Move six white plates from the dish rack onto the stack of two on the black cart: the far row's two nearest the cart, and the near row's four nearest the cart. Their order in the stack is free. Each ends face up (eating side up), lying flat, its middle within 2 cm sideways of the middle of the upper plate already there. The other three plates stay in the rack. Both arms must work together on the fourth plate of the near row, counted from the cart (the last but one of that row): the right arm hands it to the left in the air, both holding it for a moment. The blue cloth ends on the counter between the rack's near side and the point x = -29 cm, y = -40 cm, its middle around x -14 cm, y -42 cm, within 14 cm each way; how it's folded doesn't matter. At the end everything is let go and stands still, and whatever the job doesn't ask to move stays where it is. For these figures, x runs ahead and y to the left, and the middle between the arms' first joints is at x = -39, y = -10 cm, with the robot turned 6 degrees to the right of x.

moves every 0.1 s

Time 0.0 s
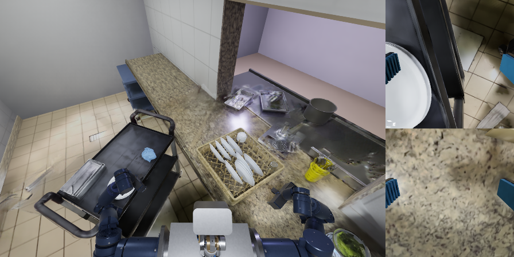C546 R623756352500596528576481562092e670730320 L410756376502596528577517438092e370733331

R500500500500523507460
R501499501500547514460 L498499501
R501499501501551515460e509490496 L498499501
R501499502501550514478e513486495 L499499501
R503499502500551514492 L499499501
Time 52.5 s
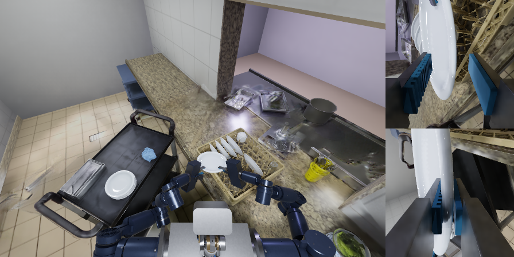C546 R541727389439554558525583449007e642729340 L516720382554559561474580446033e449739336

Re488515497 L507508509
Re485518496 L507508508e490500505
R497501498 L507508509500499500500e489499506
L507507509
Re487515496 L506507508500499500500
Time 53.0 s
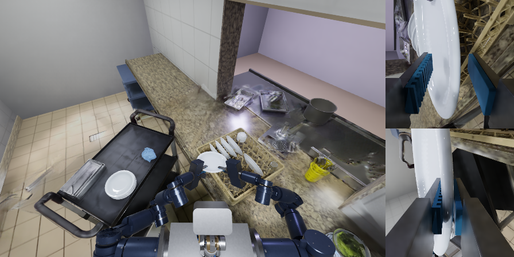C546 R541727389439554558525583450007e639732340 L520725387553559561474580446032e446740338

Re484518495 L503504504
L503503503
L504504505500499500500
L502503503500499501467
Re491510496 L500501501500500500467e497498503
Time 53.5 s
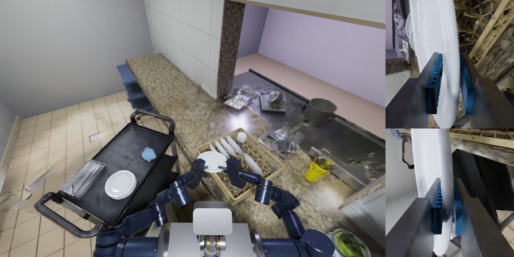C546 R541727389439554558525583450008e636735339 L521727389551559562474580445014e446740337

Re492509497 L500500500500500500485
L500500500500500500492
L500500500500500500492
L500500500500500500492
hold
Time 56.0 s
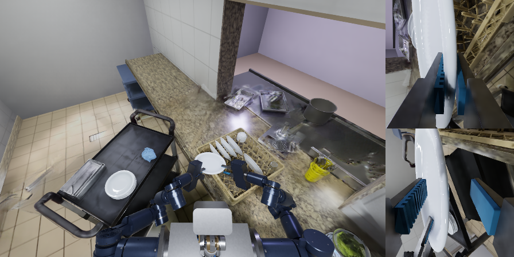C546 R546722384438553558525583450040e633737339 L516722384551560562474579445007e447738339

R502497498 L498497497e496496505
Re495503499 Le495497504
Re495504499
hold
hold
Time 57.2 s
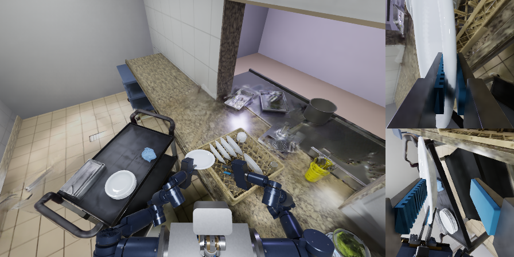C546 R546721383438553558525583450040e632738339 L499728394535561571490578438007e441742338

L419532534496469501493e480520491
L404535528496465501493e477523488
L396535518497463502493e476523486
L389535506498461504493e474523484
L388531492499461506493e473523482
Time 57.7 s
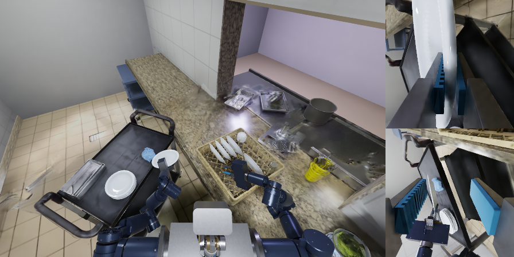C546 R546721383438553558525583450040e632738339 L451744405487565575527575439007e430753332

L390526479500462507493e473521480
L398520469501464507493e474519479
L409514461502466508493e476517480
L421507457503470509493e477514481
L436502459503475509493e480511483
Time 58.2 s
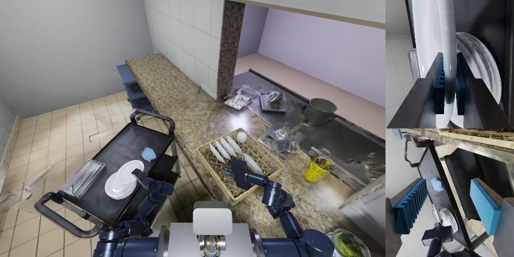C546 R546721383438553558525583450040e632738339 L395753387432556547548583471007e416762321

L451500464503479508493e484508486
L465498472503484506493e488506489
L481499483502492503493e494503493
L493500493500497501493e497502497
hold
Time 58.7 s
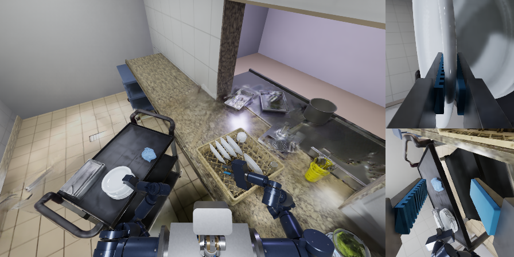C546 R546721383438553558525583450040e632738339 L382753377420549535546587483007e411765317

hold
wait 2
R500500504499502501500e498501500
R502498516495507506500e493504499
R504497530489513513500e486508498
R506500540484518517500e481510498
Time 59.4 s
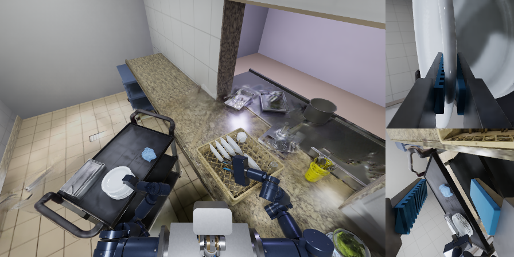C546 R548720391440553560511580441040e629739338 L382753377420549534546587483007e411765317

R508508547480521520500e476510497
R510518548477523521500e473512495
R510530544474523521500e471512494
R507539537473522520500e471511493
R504546528475519517500e474510492
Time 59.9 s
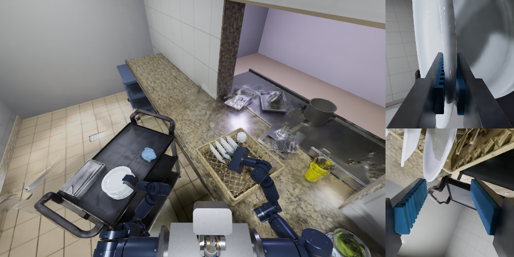C546 R553732415445558560454539420040e615746336 L382753377420549534546587483007e411765317

R501546519478516513500e477508492
R499537510482512509500e482505494
R497523504489506505500e489502497
R499508501497502502500e496501498
hold
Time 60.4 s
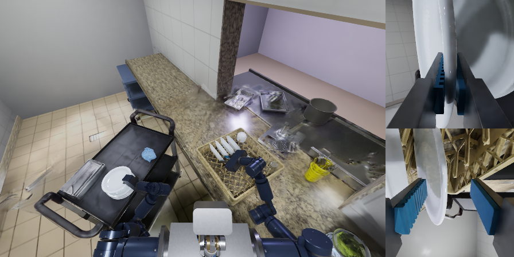C546 R553749421446565554436510424040e607748333 L382753377420549534546587483007e411765317

hold
hold
hold
R497504504500500500490 L499505501
R494507508500500500490 L498509502
R493508510 L498511502501500501493e513510483
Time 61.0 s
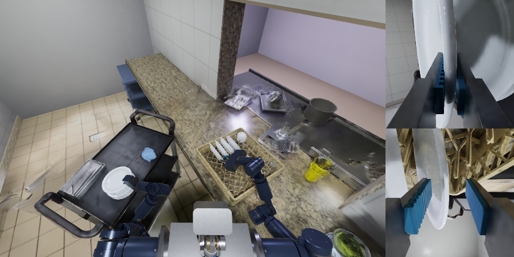C546 R552750423446565554436510424032e607748333 L382755378420549534546587483007e411765316

R494508510 L499512502e518511480
R494507509 L499512501
R493507509 L498511501
R493508509 L498512502
R496505506 L499508501e511505489
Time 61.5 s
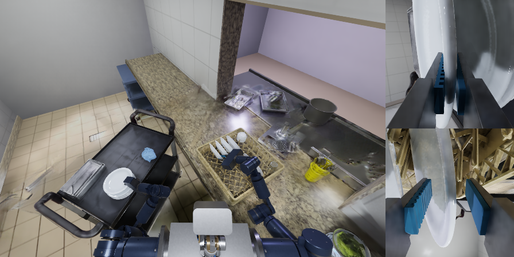C546 R548755428446565554436510424032e605747333 L380761379419548535545588484007e415769309

R497503505 L499506501e513504489
R496504505 L499508501
R497502503500499500469 L499504501500500500519
R500500501500499500469 L500501500500500500519
R500499500500500500487 L500500500500500500509
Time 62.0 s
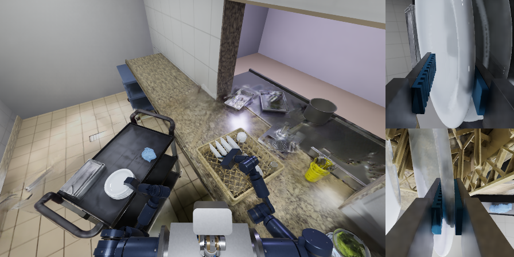C546 R547756430446565553436510423008e605746334 L380763379420548535545588484027e418770306

R500500500500500500493
R500500500500500500493
R500500500500500500493
R498494499 L501500500499500498500
R496489497 L501500499498500495500
R496487497 L501500499498500494500
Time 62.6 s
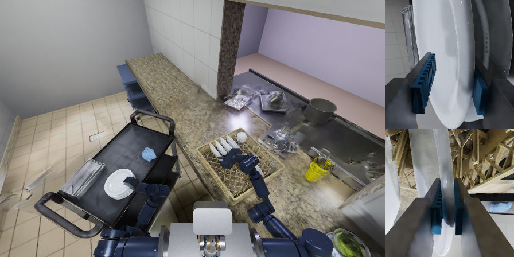C546 R547754429446565553436509424008e604746335 L380763379421551534548586483027e419769307

R496487498501500500493 L502499500498500494500e514497505
R495486498 L502499500498500494500e517496505
R495487497501499501493 L502500499498500494500
R497491498 L502500499498500496500
R497491498 L506498498499500497500
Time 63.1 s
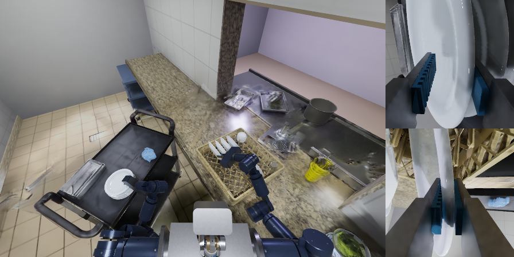C546 R545747428445564554437510423008e603744336 L381763379426560532556580480027e425767310

R496488498501500500493 L511495496499500497500
R496486498 L512495495499500497500e523495502
R496486497501499501493 L512495495499500497500e526495501
R496488497 L512495495499500497500
R496489498 L511496496
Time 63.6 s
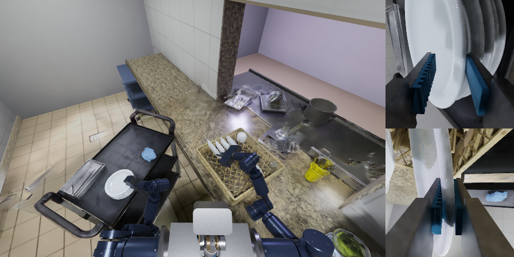C546 R543741426445563554437511423008e602741338 L387760376429563531559577478027e433765312

R496490498501500500493 L509496496499500498500
R498494499 L505498498
R497493499 L504495499500500499513e512496501
R496488498501500500493 L506492498500500499513e514495502
R496486497e504495504 L507491498
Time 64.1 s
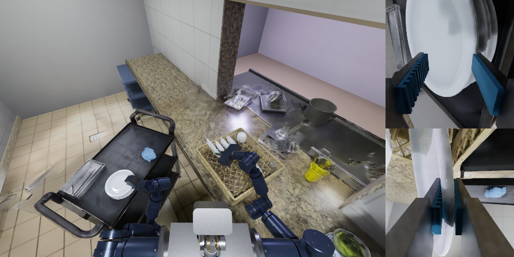C546 R540736425444562555437511423008e601739339 L390757375430565531561576478040e438763313

R496487497501499501493e505495505 L506491497
R495487497 L506491497
R495486497 L506490498
R497490499501500500493 L504493499
R499496500 L502498500e508498499
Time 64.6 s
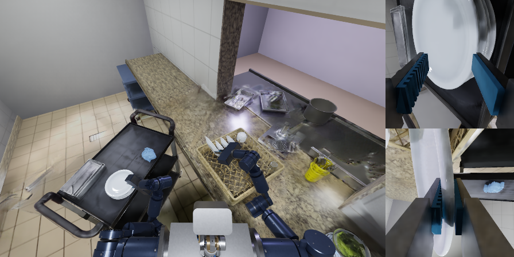C546 R539730424443561555438512423008e601736341 L393753374430565531561576478040e440761316

Le507499497
hold
hold
hold
R499496500503498499493e503500500
R497489500510493495493e509499502
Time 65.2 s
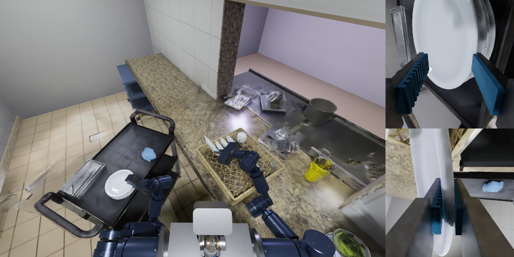C546 R538729424443560556439514422008e601736341 L393752374430565531561576478040e441761316

R493482498518488491493e517497504
R489479494524483487493e524496505
R483481487528478482493e529493506
R478490479528475480493e532491506
R475504471526474479493e532492504
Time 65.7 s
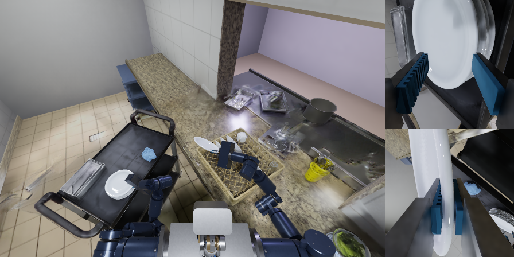C546 R529720418437550559480563425008e614734343 L393752374430565531561576478040e441761316

R476517466523474480493e531493502
R480525464520474482493e530493500
R485529466515478484493e525494500
R492527473510484488493e518495499
R496516484505490494493e511497499
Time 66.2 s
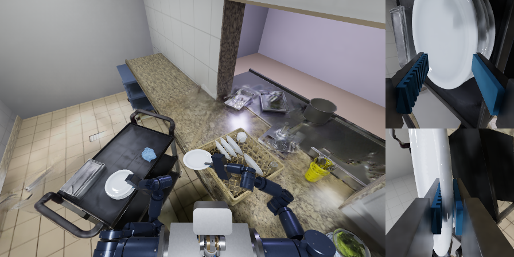C546 R519732399429553546532582453008e628730344 L393752374430565531561576478040e441761316

R500506495501497498493e504499500
hold
hold
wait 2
L504499503500503500500e500500500
L515498514501509498500e501499502
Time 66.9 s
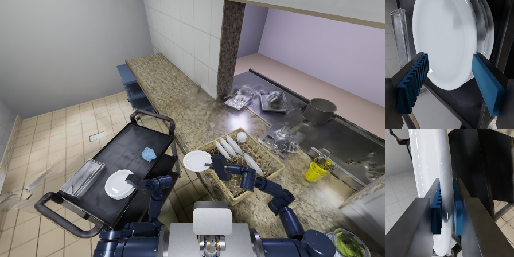C546 R519734398429554545535582455008e629730344 L393752374431565532561576477040e441761316

L530497527502516496500e503496505
L546494536502524494500e504495507
L561489540503530494500e505493509
L577483541505536494500e507492509
L589478534505539495500e508491509
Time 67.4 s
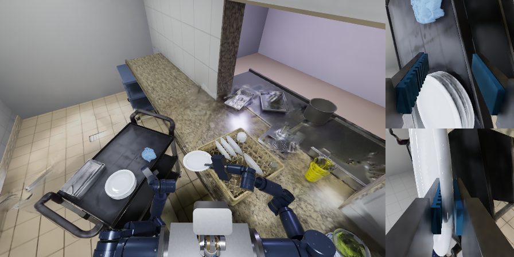C546 R519734398429554545535582455008e629730344 L427747394466568565548572450040e444757320

L596474522505540497500e508490510
L600471510506542499500e507491509
L599471497507541500500e507491508
L591474484507538501500e507492507
L578477476506534502500e507492506
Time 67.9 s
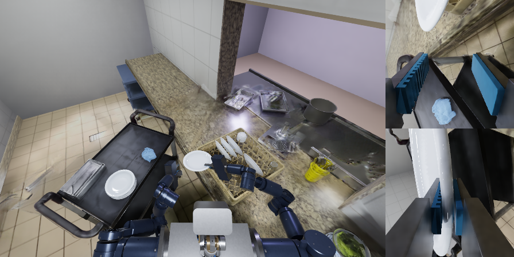C546 R519734398429554545535582455008e629730344 L474733395519560577508578438040e448753324

L564481474505528502500e506492505
L547486477505521502500e505494504
L526493486503512502500e502497502
L509497495501504500500e501498501
hold
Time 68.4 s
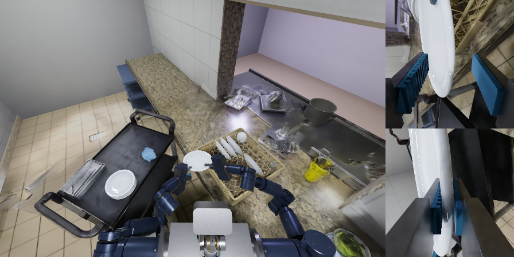C546 R519734398429554545535582455008e629730344 L495727385542556572486582444040e450750326

hold
hold
hold
L502504504500500501492
L505507508499500501492
Re490512496 L506508510
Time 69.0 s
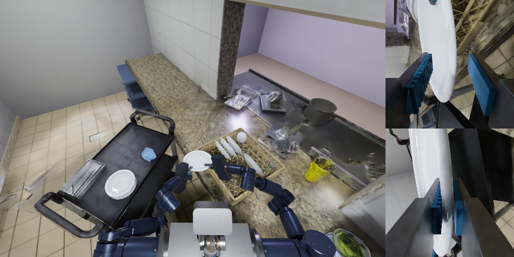C546 R519734398429554545534582455008e629730344 L497728387541557571485581444033e449751326

Re487515495 L505507510e488503504
L505508510e487502506
L505508510
L504506508
Re485515494 L503505506
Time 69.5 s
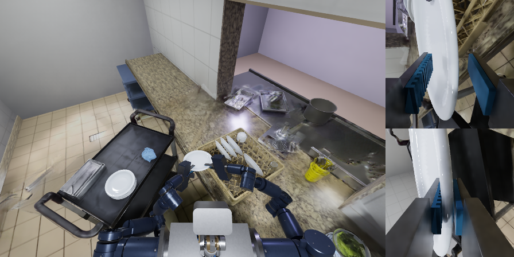C546 R520734398429554545534583455008e626733342 L499732392542557571485581444032e445752326

Re484516493 L503505506
L502503504500499501467e495498504
L501501501500499501467e496498505
L500500500500500500485
L500499500500500500493
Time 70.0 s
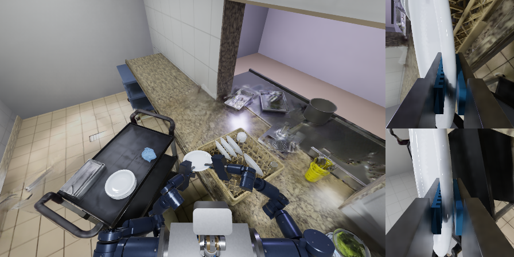C546 R519733398429554545534583455008e623736341 L500734393541557571485581443008e444752327

L499500500500500500493
L500500500500500500493
R500500500500500500533
R500500500500500500533
R500501500500500500520
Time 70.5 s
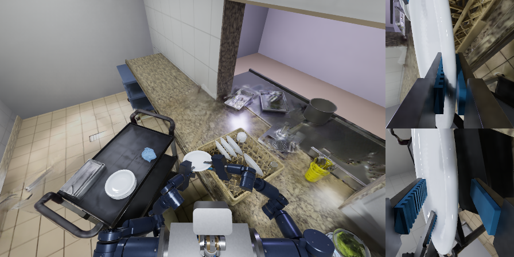C546 R519733398429554545534583455041e623737341 L500734393540558571484581443008e444752327

hold
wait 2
R504496498 L497496496
R508493495 L495493491
R509492494 L495492490
R509493494e497506497 L495492491
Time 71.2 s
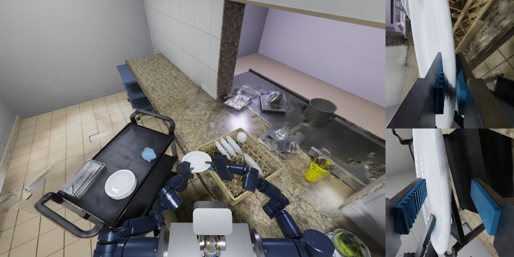C546 R522730396429554545534583456041e624736341 L498731390540558571485581443008e445751328

R510493494e495507496 L495492491
R509493493 L494492490
R507495495 L496494493
R503498498 L499497497e497497505
Re496503499 Le495499504
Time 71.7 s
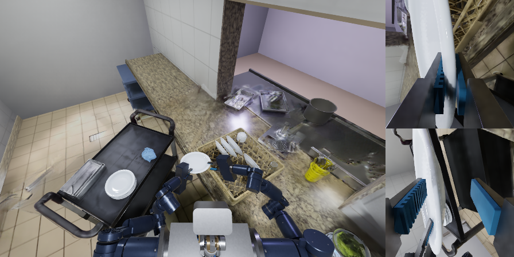C546 R526728394429553545534583456041e624738340 L496728387540558571485581443008e446749329

Re496503499
hold
hold
hold
L492503506499496500493e498501500
L471511520497486500493e494502500
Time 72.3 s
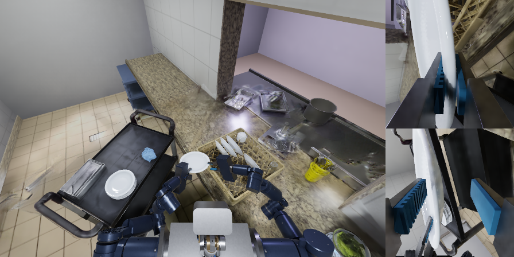C546 R525728393429553545534583456041e623738340 L493729389536558573488580441008e445749330

L442521533494472501493e490504500
L414529538493461502493e486505501
L392532533493453503493e483507500
L376532519494447504493e482507499
L369528499497444506493e480507499
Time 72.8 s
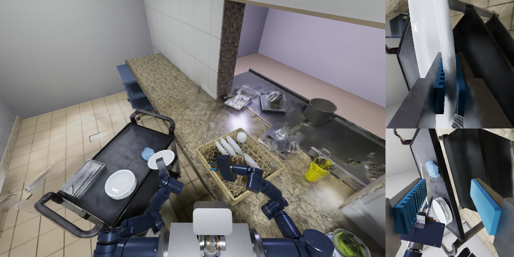C546 R526728393429553545534583456041e623738340 L439745404470567568537574443007e437752330

L373520480499444509493e479507498
L387512465501448511493e481505498
L405505457502454512493e482505498
L428500457502463512493e485504498
L452497465502473510493e490503498
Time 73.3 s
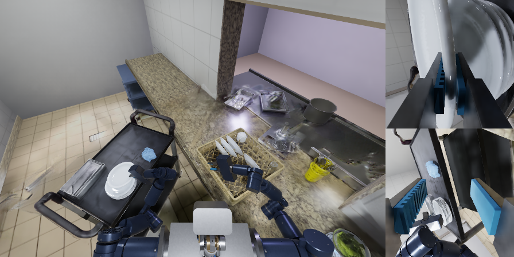C546 R526728393429553545534583456041e623738340 L388750386418554519552584487007e428755329

L473497478501484506493e494501499
L490498492500494502493e498500500
L498499498
hold
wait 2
R503499505499502501500e500500500
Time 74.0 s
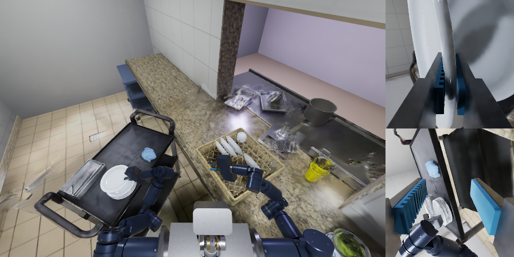C546 R526728394429553545534583455041e623739340 L383749382415551511550586492007e427756328

R511498518494509505500e498502499
R522497532487517509500e495503499
R532500541482523512500e493504499
R540505546478527515500e492506498
R545513545475529518500e491506497
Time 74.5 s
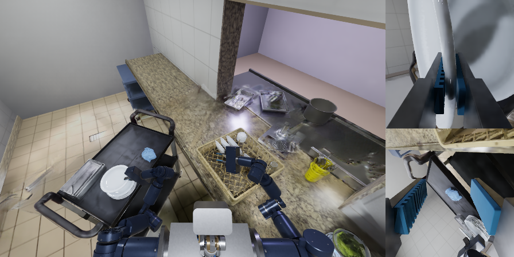C546 R542729414437555555492566425041e620740339 L383749382415551511550586492007e427756328

R547522541473530519500e491507496
R543529532473528518500e490506497
R538534524473525516500e490506497
R530533515477521514500e491504498
R521527508482516510500e494504497
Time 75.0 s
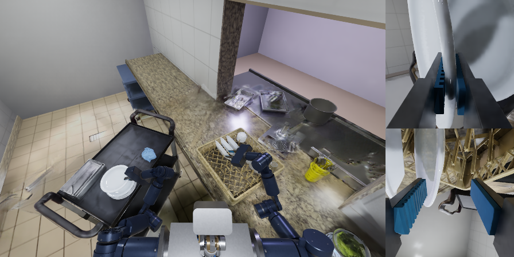C546 R562743428445563555442520421041e615744338 L383749382415551511550586492007e427756328

R511518503489509506500e496502499
R504505501497503502500e498501499
R501500501
hold
hold
hold
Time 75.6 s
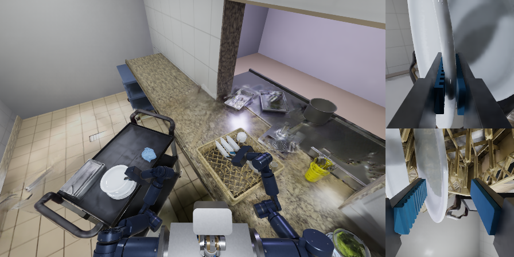C546 R565747429447565554435510424041e614744337 L383749382415551511550586492007e427756328

R497504504500500500489 L499506501
R495508507500500500489 L498512502
R494509508 L498513502e514507487
R494509509 L498513501e518507486
R494508509 L499514501
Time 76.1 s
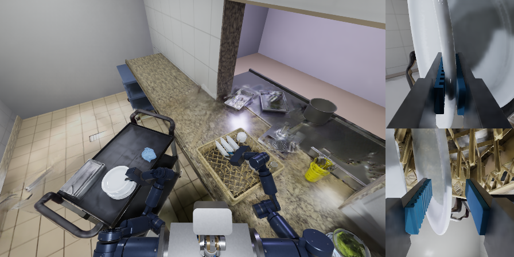C546 R562752433447566553435509424031e613744337 L382755383415551511550586492007e431758324

R494509508 L499514502501500501493
R494509508 L498514501
R495506506 L499510501
R497504504 L499507501e508502495
R497505505 L499507501e508502494
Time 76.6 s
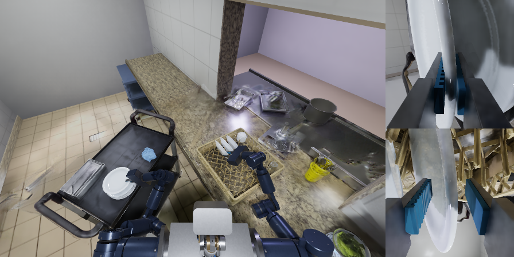C546 R560756436447566553435509424031e612743338 L381760384414550512549587494007e432760321

R498503503500500500469 L500504500500500500519
R499500501500500500469 L499501500500500500519
R499499500500500500487 L500500500500500500508
R500500500500500500493
R500500500500500500493
